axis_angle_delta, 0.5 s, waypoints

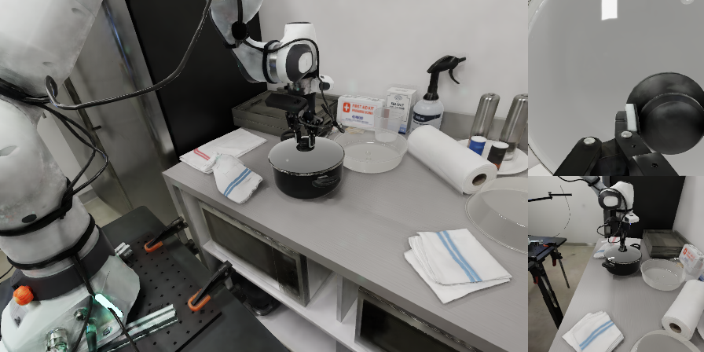R 673 86 155, -2 -1 -100, -2 100 0, 46. Camera 48 -474 605, 51 65 -56, 72 -68 -13

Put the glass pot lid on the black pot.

position: 0.4 0.0 -0.4; rotation: 0.37 -0.93 -0.06 1.0; gripper: 0.6
